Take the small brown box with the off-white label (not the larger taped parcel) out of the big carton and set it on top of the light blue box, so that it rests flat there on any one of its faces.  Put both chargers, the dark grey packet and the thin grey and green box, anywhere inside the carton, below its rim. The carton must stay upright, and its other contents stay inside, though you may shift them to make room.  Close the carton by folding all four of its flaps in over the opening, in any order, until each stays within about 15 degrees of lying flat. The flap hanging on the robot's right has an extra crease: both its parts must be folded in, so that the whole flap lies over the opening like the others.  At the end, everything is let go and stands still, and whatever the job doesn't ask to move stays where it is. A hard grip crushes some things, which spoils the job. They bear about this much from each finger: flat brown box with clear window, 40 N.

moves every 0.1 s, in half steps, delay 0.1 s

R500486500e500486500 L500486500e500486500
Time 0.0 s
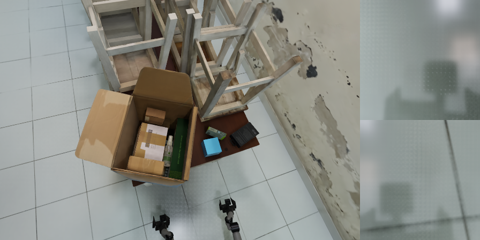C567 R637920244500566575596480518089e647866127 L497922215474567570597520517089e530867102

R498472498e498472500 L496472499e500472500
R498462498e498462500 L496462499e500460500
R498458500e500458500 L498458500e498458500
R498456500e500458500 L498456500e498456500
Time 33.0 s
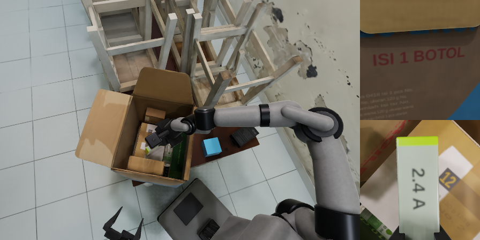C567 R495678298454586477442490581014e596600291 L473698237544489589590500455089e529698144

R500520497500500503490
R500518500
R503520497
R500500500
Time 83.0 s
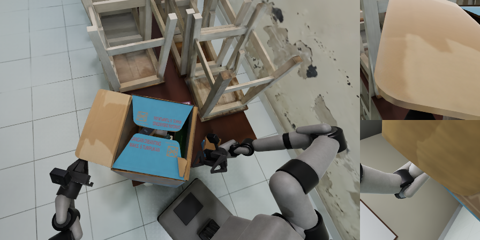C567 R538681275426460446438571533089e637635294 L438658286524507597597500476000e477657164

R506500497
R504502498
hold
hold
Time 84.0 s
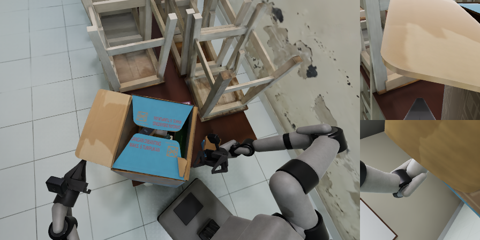C567 R539681275426460445437570534089e637635293 L437659279526509596597500474004e478655160

L507602425476534488540
L515614437473540485540
L519608447473544485540
L520598453474544487533
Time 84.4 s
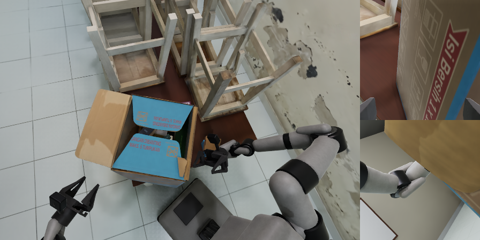C567 R539681275426460445437570533089e637635294 L439681263551523583586485452065e479655159

L521594454477540489516
L530594457478540488505
L555588459483528498500
L575578464490518507500
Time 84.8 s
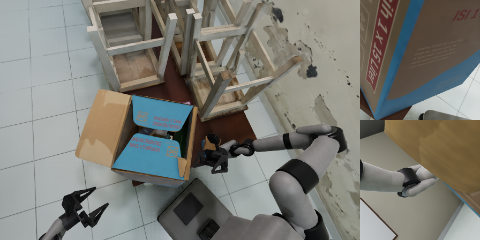C567 R539681275426460445437570533089e637635294 L444702251573532561569468435089e478659166

L596558464499502518500
L603550463502484524500e521422396
L621522468508480524500e515376413
L612496474512474522500
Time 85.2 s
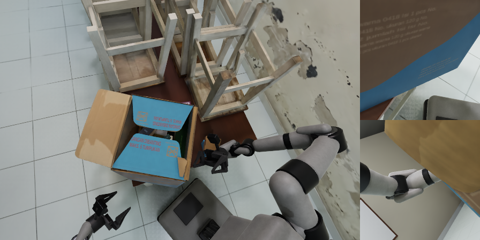C567 R539681275426460445437570534089e637635293 L465712247567540562573479435089e481651153

L602458491520476511500
L589428504526478502500
L571410517530478495500
L567396525531482490500
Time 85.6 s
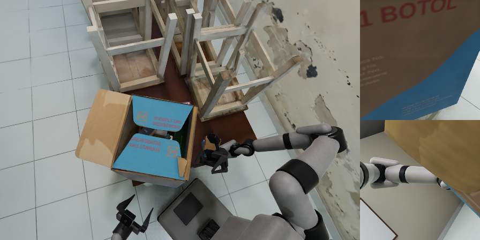C567 R539681275426460445437570533089e637635293 L485703247552532579584494447089e483629147

L558390532532482489500
L559390531532482489500
L559396528532482489500
L557400526531484490500
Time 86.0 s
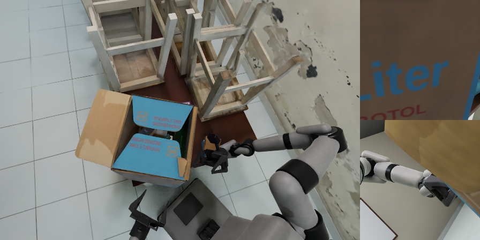C567 R539681275426460445437570533089e637635293 L498681252543509590590498457089e486619148

L543422521524486492500e514504485
L532436519521490495500
L516458515514496500500
L503478508506500500500
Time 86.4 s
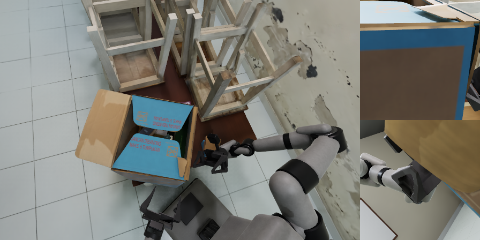C567 R539681275426460445437570533089e637635293 L506668255535494594594499465089e488619146

L500492503
L500494503
L501496501
L501496501
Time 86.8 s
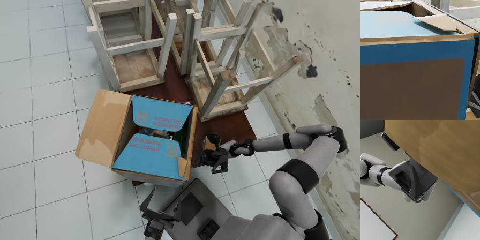C567 R539681275426460445437570533089e637635293 L506667256534493594594500466089e488619146

L503496503
L503496503
L501496501
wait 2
L517494497494494503460
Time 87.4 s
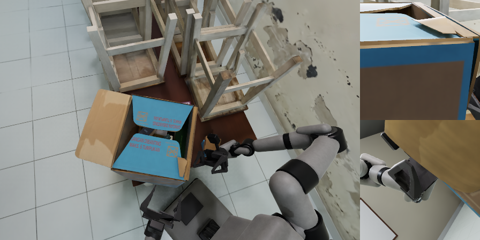C567 R539681275426460445437570533089e637635293 L506667256535492594594500465089e489618146

L532490492487486505460
L535480495486484509460
L532472498490486510460
L532474498490486510476
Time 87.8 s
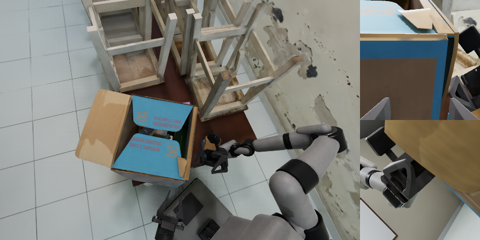C567 R539681275426460445437570533089e637635293 L513666254526502596596496474030e495613143

L532476498488484510492
L528478505490486510500
L524480512493490510500
L515488525496494507500
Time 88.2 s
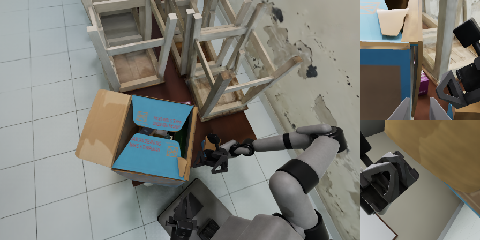C567 R539681275426460445437570533089e637635293 L521664253516512598599498484013e503609140

L507496531
L502498521
L500502506
L493504499
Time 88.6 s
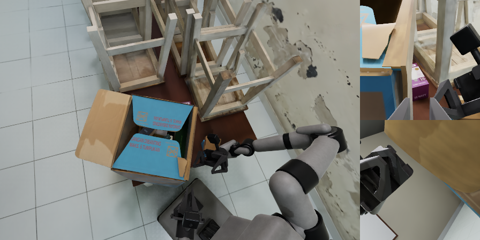C567 R539681275426460445437570533089e637635294 L524662258516513598599500484013e499610143

L490502499
L490502499
L493502499
L496500499
hold
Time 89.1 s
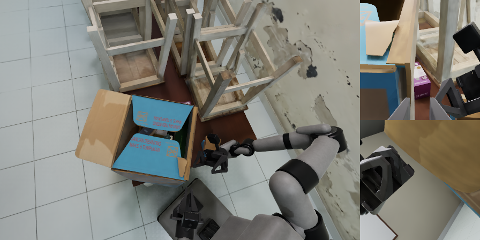C567 R539681275426460445437570533089e637635294 L523663258515513598599500485013e499610143

hold
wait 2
L497500506
L495500511
L498504514
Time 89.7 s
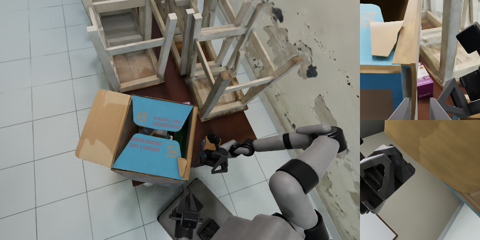C567 R539681275426460445437570533089e637635294 L522663258514513598599500486013e498611143

L503504514
L506504514
L506502514
L506502514e482498527
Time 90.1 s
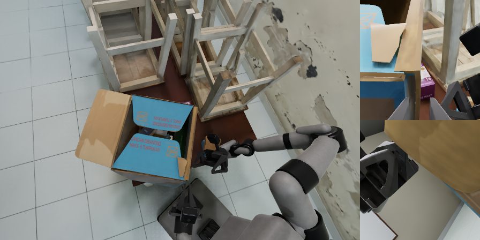C567 R539681275426460445437570533089e637635294 L522663261514513598599501486013e495612146

L506504514e484496529
L506502514
L500500500
L500500500
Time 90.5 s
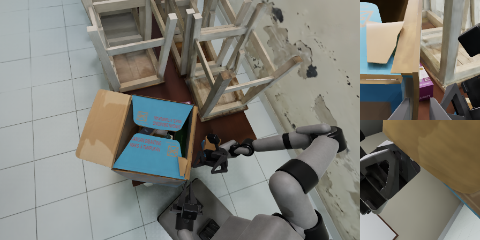C567 R539681275427460445437570533089e637635294 L523664263514513598599500486013e492613150

hold
hold
hold
hold
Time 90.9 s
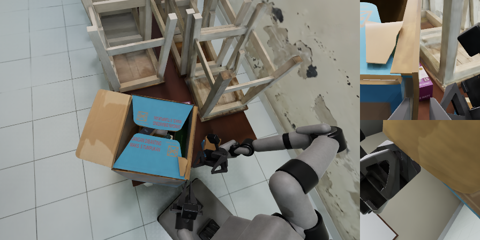C567 R539681275427460445437570533089e637635294 L523664263515514598599500485013e492613150

L502500504
L503500508
L506504511
L507508510
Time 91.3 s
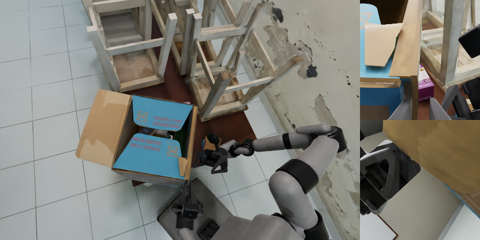C567 R539681275427460445437570533089e637635294 L523664264514513598599500486013e491614152

L507512507
L507516501499502499500
L506516497
L506514500500502497500
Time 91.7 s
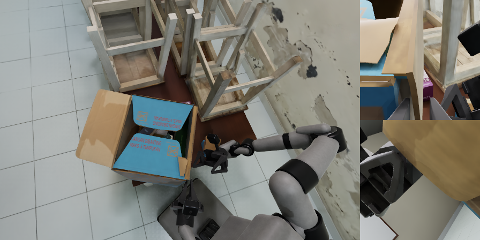C567 R539681275427460445437570533089e637635294 L524667265515513598599500485013e488618153

L507510501500504497500e495498514
L506510500e498490517
L507506501501506501500
L507508501
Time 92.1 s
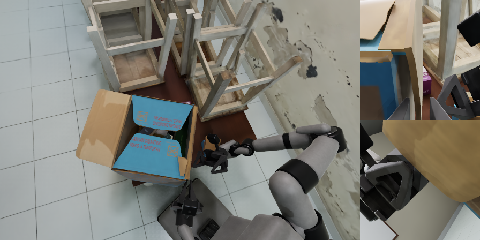C567 R539681275427460445437570533089e637635294 L524670265516514598599500484013e487619154

L507510501
L508508500500504497500
L506510500500506497500e495496517
L508508500501506499500e496492519
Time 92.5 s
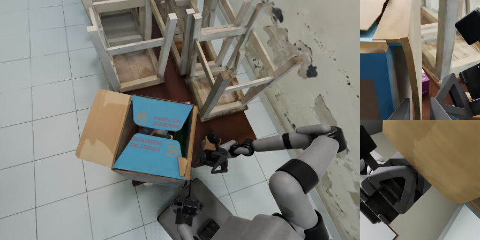C567 R539681275427460445437570533089e637635294 L524672265517513598599500483013e486620155

L510508501501506501500
L513508501500506500500
L507510501
L506506500
